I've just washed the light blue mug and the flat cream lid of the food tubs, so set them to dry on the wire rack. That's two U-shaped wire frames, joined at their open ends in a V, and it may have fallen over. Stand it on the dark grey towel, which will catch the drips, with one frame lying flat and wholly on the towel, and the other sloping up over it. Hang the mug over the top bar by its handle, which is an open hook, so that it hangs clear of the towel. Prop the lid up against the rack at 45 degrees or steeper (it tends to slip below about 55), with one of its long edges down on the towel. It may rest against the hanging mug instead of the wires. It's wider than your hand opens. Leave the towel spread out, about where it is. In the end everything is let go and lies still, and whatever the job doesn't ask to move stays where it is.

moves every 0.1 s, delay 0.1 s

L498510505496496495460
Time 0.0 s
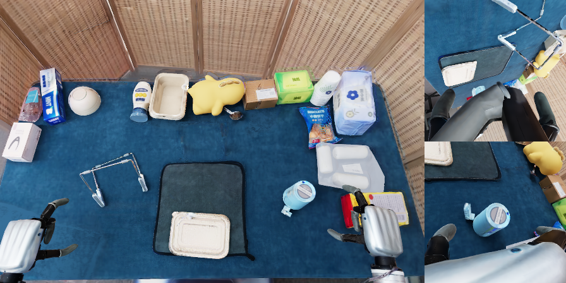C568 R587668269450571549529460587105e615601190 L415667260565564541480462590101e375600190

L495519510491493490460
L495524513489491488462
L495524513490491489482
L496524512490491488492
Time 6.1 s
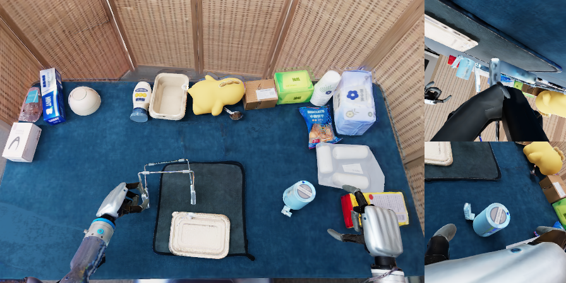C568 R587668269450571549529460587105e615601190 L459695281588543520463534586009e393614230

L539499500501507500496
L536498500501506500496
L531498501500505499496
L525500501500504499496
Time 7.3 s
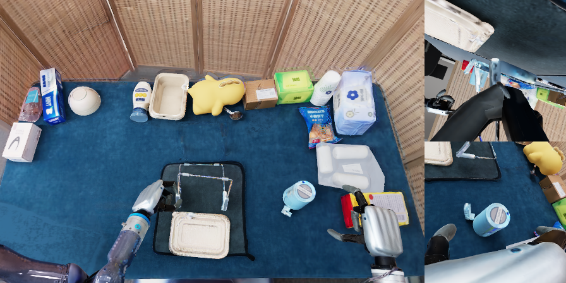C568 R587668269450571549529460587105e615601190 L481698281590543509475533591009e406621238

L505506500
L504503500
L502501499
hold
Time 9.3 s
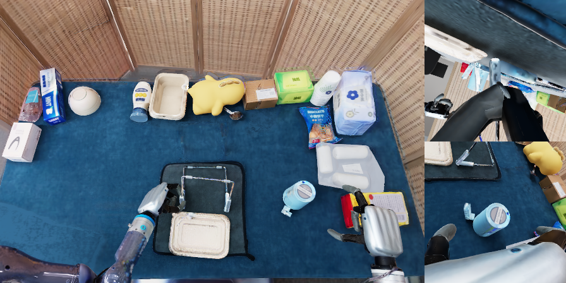C568 R587668269450571549529460587105e615601190 L483705281591541509475534591009e408626236

L500507500
L500500500
L500500500500500500496
hold
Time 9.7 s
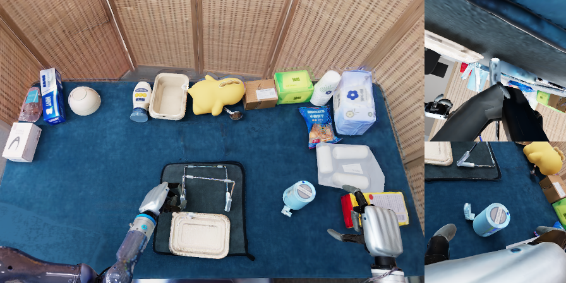C568 R587668269450571549529460587105e615601190 L483705282591540509476534591009e409626236

hold
hold
hold
R497503504499494495488 L499501500500500500534
R495506507498488491488 L499501500500500500534
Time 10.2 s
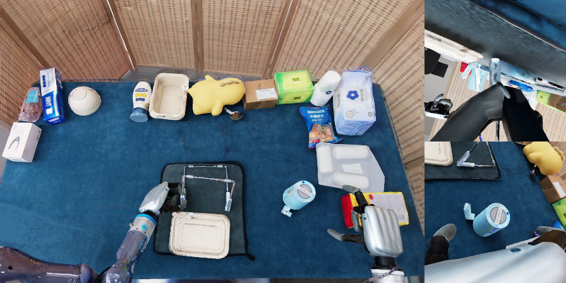C568 R586668269450573547525460588100e615600191 L483705282591540510476534591013e408626236

R494507509497486489495 L500501500500500500522
R494508509497486488500 L500500500500500500505
R493507509497485489500 L495497499
R493508508497485489500 L489495499
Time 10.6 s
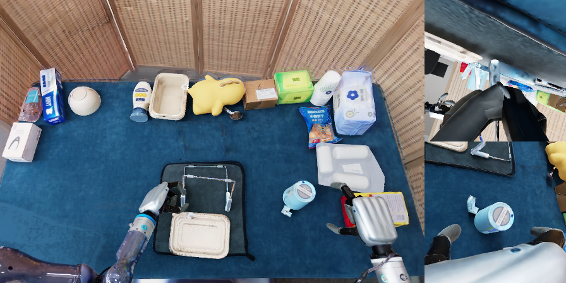C568 R584671273453581535501461592093e615596197 L483705281591540509476534591032e407625235

R494508508497486488500 L477490499
R493508509497486488500 L470486498
R493507509497485489500 L472477497505504501517
R494507508497485489500 L479470496510509502517
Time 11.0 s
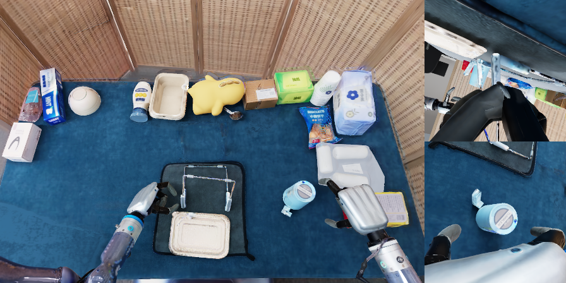C568 R581674277461589523477467591093e614592204 L473699280591540509477532592039e400620233

R497505505499491493500 L489480498508507502510
R496505505499492493500 L490479498509507502500
R495507506497489491500 L489471496511510501500
R496504506498491493500 L489477499509507501500
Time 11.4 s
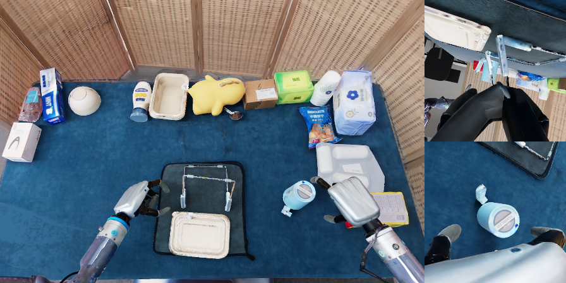C568 R579677279469594515460473588093e612589209 L469688279591540503489518598046e392613229

R497504506499491492500 L489478498509508502500
R496507506498489491500 L490471495512510502500
R496504506498491493500 L490477498510508503500
R497505505498491493500 L490478498509508502500
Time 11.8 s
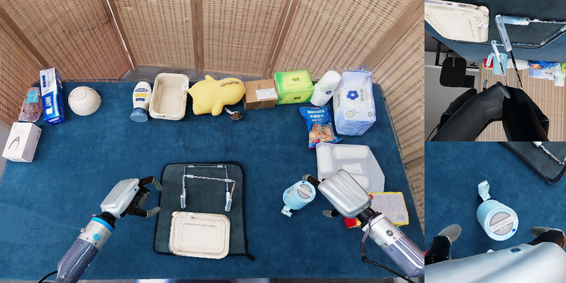C568 R578678282477597510447479582093e610587214 L465679278590543499499504600046e386606225

R496507506498489491500 L489471496511510502500
R497504506499491493500 L489478498509507503500
R496504504498492493500 L490480498509507502500
R497506504498491492500 L491478497509508501500
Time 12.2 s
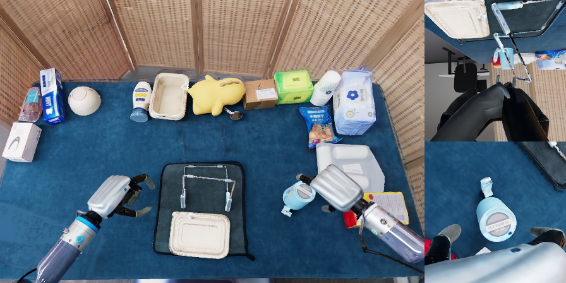C568 R576680283486599504435487575093e607585219 L462670277590544494511492599046e383598222

R496504506499491493500 L489478498510508503500
R499504503499495496500 L493487499506504502500
R498504502499496496500 L494490500505503502500
R499504502499495496500 L495489499505504501500
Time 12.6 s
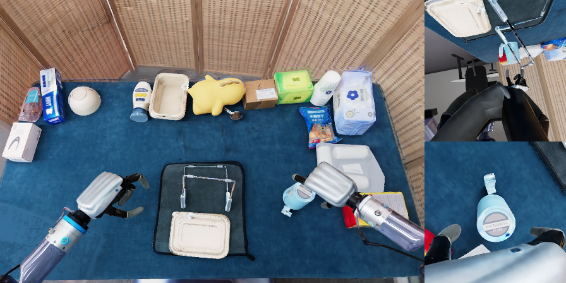C568 R575682285493600502428493569093e605584223 L460664276588546491519484597046e382593220

R498502503499495496500 L494487500505504501500
R498502502499496497500 L495490500504503501500
R498502502499497498500 L495492500504503501500
R500502502499498498500 L496493500504503501500
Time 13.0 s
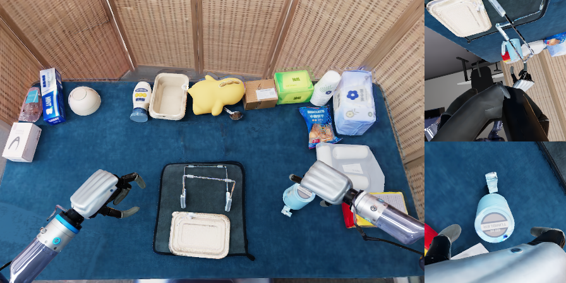C568 R575682286497600501424497565093e603583225 L458659276587547489524478595046e381590219

R499502501499497498500 L496493500504502501500
R499502501500497497500 L497492500503502501500
R499502501500498498500 L497494500
L498496500
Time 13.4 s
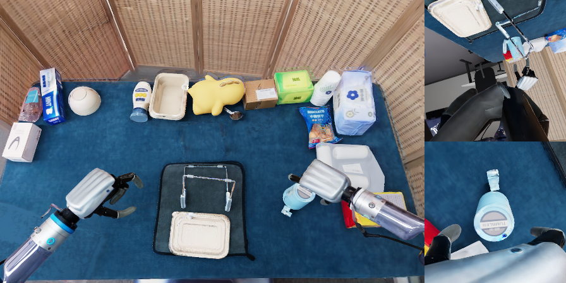C568 R574683287500600500422500563093e602583226 L457657275587549489526475593046e381589219

L500498500
hold
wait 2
R500509499
R500516499
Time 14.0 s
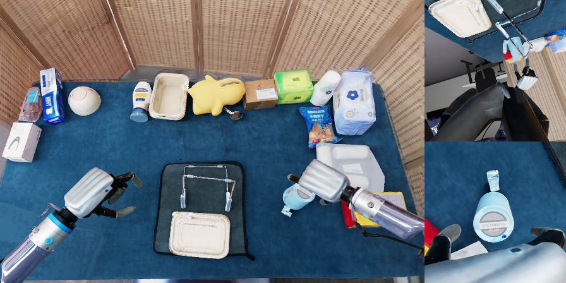C568 R574684287500600500422500562093e602584226 L457657275586549489526475593046e381588219

R499518499
R500510500
R500508500
R501508501
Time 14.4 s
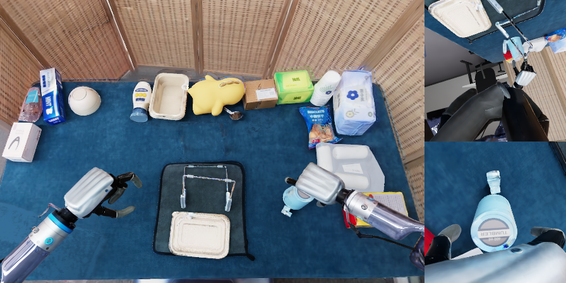C568 R574689286500600500422500563093e602589227 L457657275586549489526475593046e381588219

R499508500
R499506501
R500505501
R500506501
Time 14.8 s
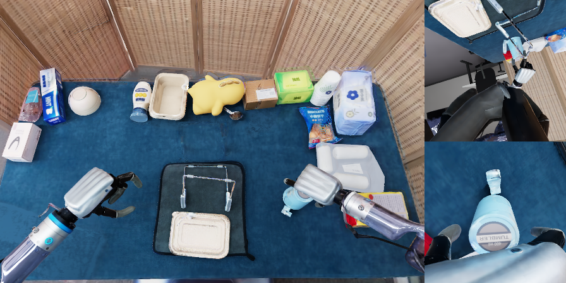C568 R574693287500600500422500562093e602592227 L457657275586549489526475593046e381588219

R499506500
R499504500
R500500501500500500460
R500499501501500500460
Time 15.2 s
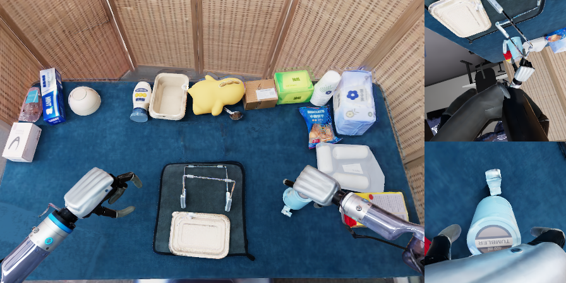C568 R574695286500600499422500563070e602593227 L457657275586549489526475593046e381588219

R500499501501500500478
R500499500500501501484
R499499500500501501484
R500499500500500500484
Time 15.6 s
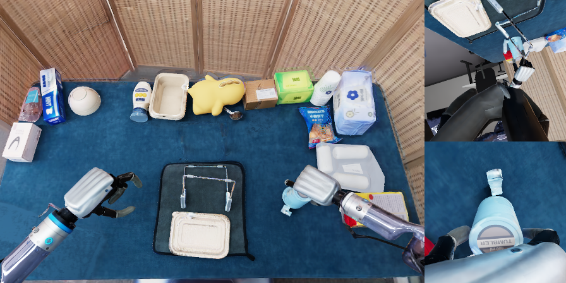C568 R574694286500600500422500563066e602593227 L457657275586549489526475593046e381588219

hold
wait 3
R500491500
R500482500
R495480499500504505490
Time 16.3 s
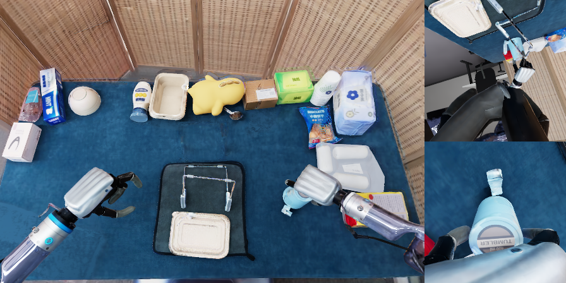C568 R574691286500600500422500563066e603591226 L457657275586549489526475593046e381588219

R492484497499508510490
R489487494499511513490
R488487495499512514490
R487488495499512515490 L512498501
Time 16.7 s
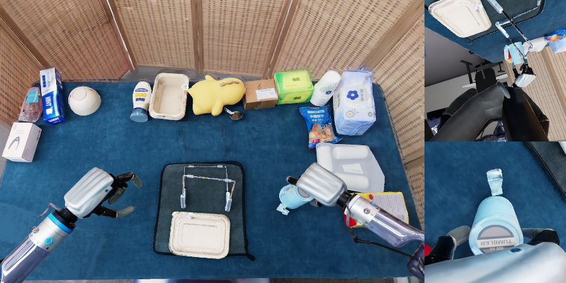C568 R570685284484599499432490572066e605589223 L457657275586549489526475593046e381588219

R488487496499513515490 L525495502
R488487495499513515490 L534493502
R488487495499512515490 L533494502
R488487495499512514490 L533494502
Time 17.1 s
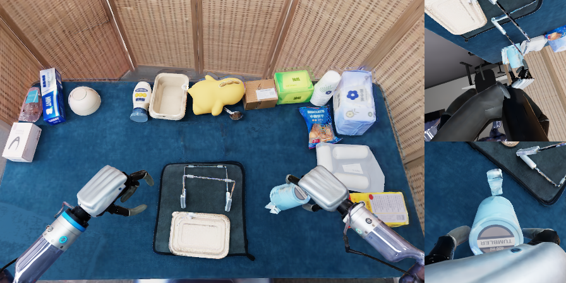C568 R566681283467594502447480582066e608590219 L466655276586550489527474593046e383589222

R487487495499512514490 L533494502
R486487495499512515490 L533494502
R487488496499513515490 L533494502
R487488495499513515490 L534493501
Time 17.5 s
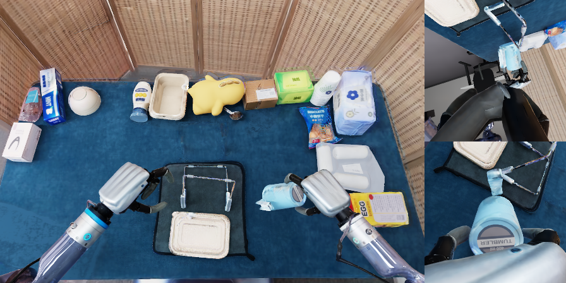C568 R561676281450586508466472590066e610592214 L478653278586551489527474593046e387593228

R488487495499512516490 L534492502
R488487495499512516490 L533493502
R487487496499512515490 L533493502
R487486495498512515490 L533493502
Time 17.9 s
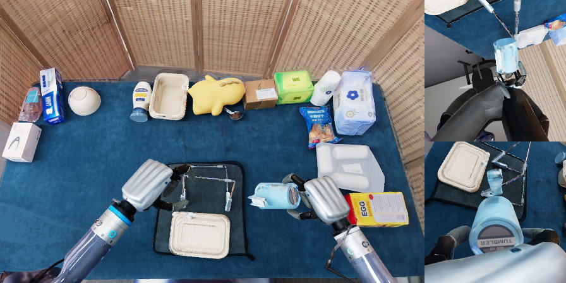C568 R555670278434573517490468594066e612598208 L493650279586550489527475593046e395598237

R488486495498513515490 L533493502
R489488496499512514490 L530494502
R490490497499510512490 L526495501
R493491498499508510490 L520496502
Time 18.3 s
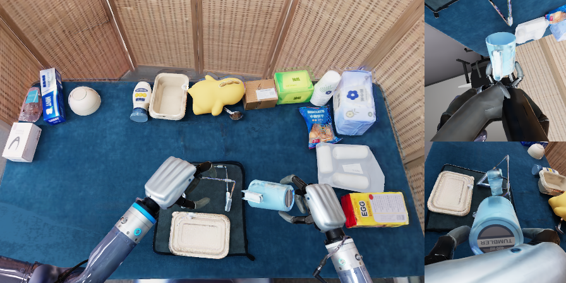C568 R550666276425560527511470595066e613603204 L504648279586550489527475593046e403601243

R496494499500505506490 L512498501
R497496499500504504490 L509498501
R496496499500504505490 L510499501
R495495498500504505490 L511498501
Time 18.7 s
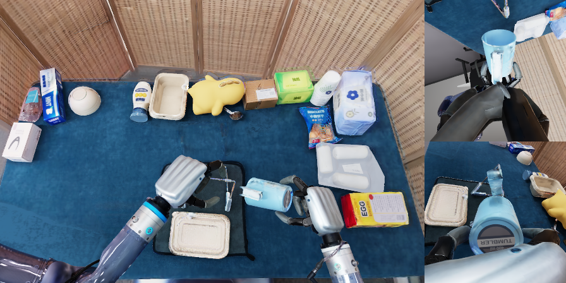C568 R549664276422554532519472594066e612607202 L509647280586550489527475593046e408602246

R497496499500503504490 L509498501
R497496499500503505490 L507498501
R497496499499503504490 L507499501
R496496499499503504490 L508499501
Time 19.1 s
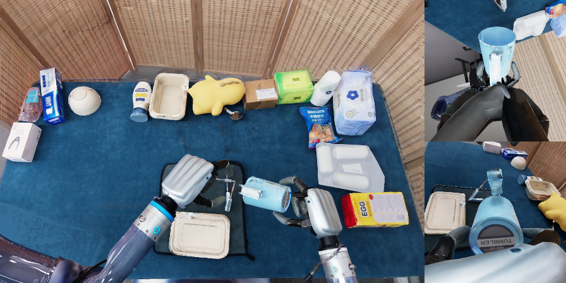C568 R548662275421551535524474593066e612610201 L512646280586549489527475593046e411602247

R497496500500502503490 L507499501
L504499501
hold
hold
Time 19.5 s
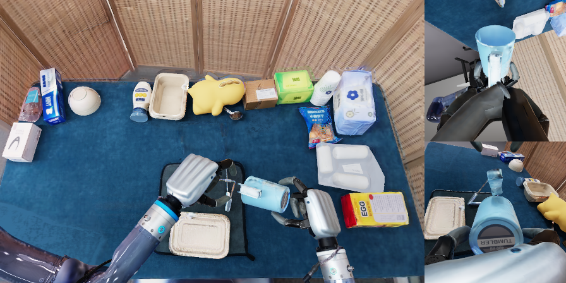C568 R547662275421549536526474593066e612611201 L514646280586549489527475593046e414603248

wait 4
L510506498
L518510496501499501500
L516508495
L513506497
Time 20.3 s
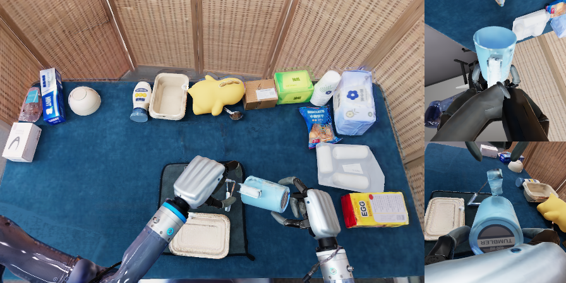C568 R547661275420549536526474593066e612611201 L519648279586550489527475593046e418607249

L512506500
L512506498
L508504499
L506503499
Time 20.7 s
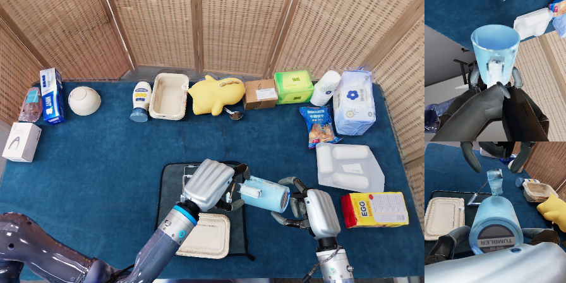C568 R547661275420549536526474593066e612611201 L523650279586550490526474593047e423610250

L506504500
L506504499
L505503500
L505502500
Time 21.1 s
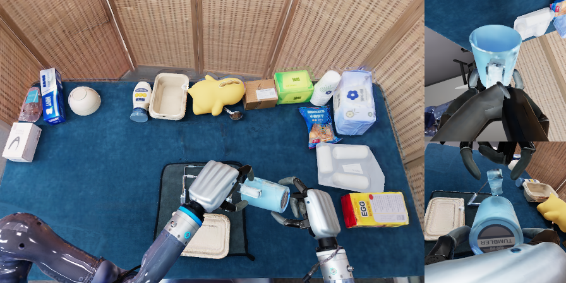C568 R547661275420549536526474593066e612611201 L525652278586550490526474593047e425612250

L504503500
L503502499500499500460
L501500500500499501460
L500500500500500500481
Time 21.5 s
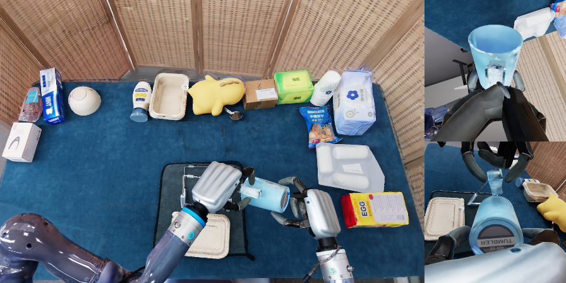C568 R547661275420549536526474593066e612611201 L526653278586551490526474593021e427612250

L499499500500500500492
L499499500500500500492
L499500500500500500492
L500500500
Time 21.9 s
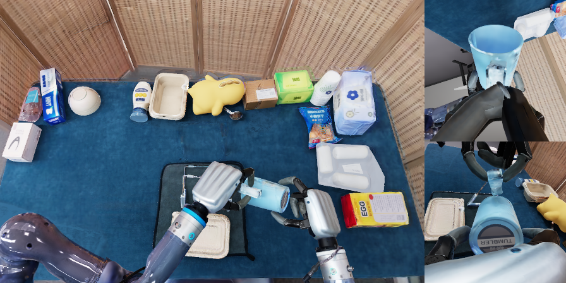C568 R547661275420549536526474593066e612611201 L526653278586551490526475593021e427612250

hold
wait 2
R500500500500500500531
R500501500500500500531
R501501500500500500519
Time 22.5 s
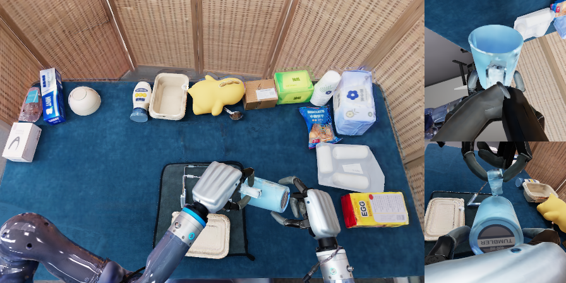C568 R547661275421549536526474593083e612611201 L526653278586550490525475593021e427612250

R500500500500501501505
hold
hold
hold
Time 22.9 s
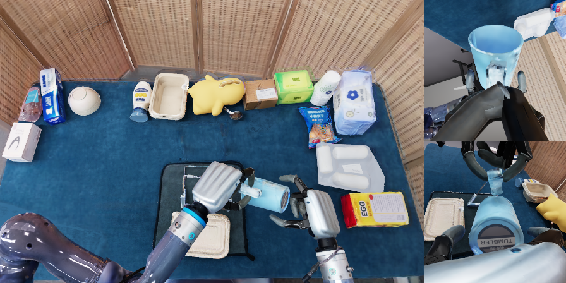C568 R547661275420548536527474593085e612611200 L526652278586550490526475593021e427612250

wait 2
R506497497
R511494495
R519490491500499498500 L495491507504504504490
R524486487 L490483514509509509490
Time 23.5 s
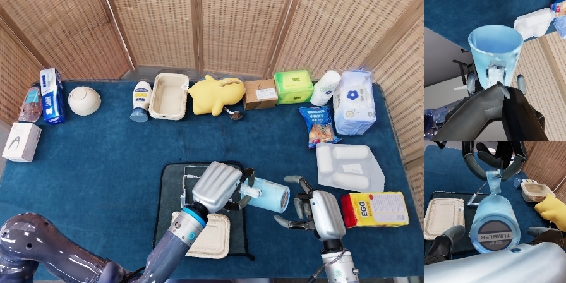C568 R551659274420548537527474593085e613607198 L526652278585552489528474592021e425608250

R521491487503495496500 L486478518511511511490
R513498489505492494500 L487479516511511511490
R503506491507489491500 L489484514511511511490
R497509493508487490500 L490490514511512511490
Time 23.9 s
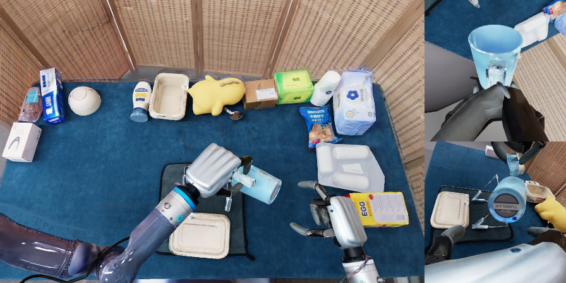C568 R557657269421551533517467593085e615600196 L521644285574566486546466582021e418593251

R494511493509486490479 L489495514510512511490
R493511493510486489479 L489497515511511511490
R493511493510486490490 L489499514511511511490
R493511494510485490500 L490499512511511511490
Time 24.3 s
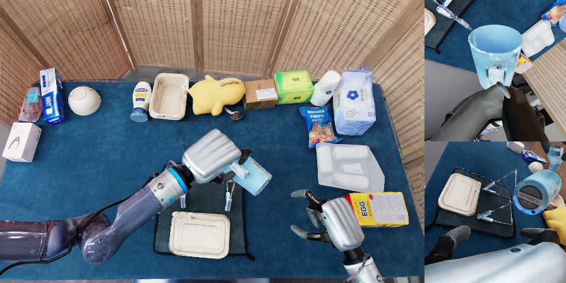C568 R555661267423559525494454589068e614602198 L517642290561578485564463567021e413584248

R494511494510485490500 L490498512511511511490
R493511493509485490500 L491497512511511511490
R493511493509486490500 L490499512511511511490
R493511493510486490500 L491499511512511511490
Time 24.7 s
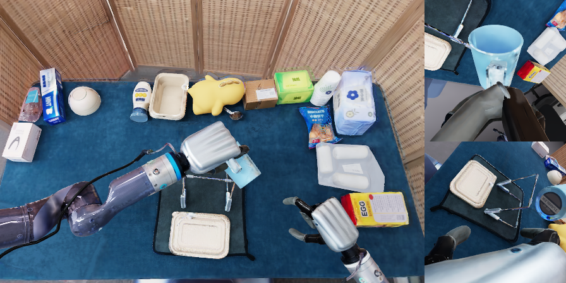C568 R553666265428567518469445578068e613606202 L514642294547588488579465551021e410581246

R493511493510486490500 L491501510513511512490
R493511493509485490500 L492500510513511512490
R493511493509485490500 L492502508512512512490
R494511493510485490500 L492502508512512511490
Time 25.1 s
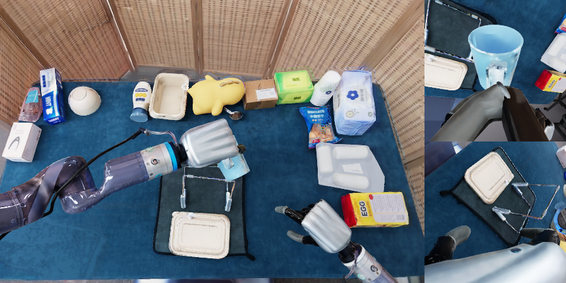C568 R551670262435574514447442562068e611609207 L510643298531595496590472533021e412576246

R494511493510486490500 L493504507513512511490
R493511493509486490500 L494505506512512511490
R493512493509485490500 L494508504511512510490
R494512493509485490500 L493510504511512510490
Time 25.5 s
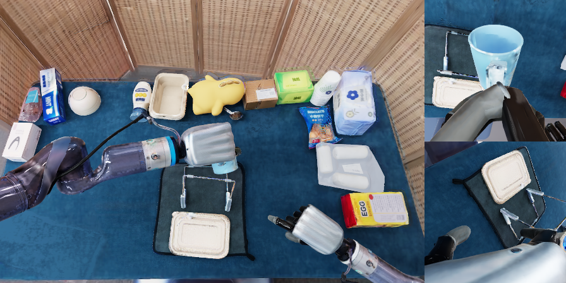C568 R549675260443581513429444542068e608611212 L507645301516598508598483514021e418571247

R494511493509486490500 L493517502510512510490
R494511493509486490500 L495520501510512510490
R495509494507488492500 L496523500508509508490
R496507496505491495500 L498521499505507506490
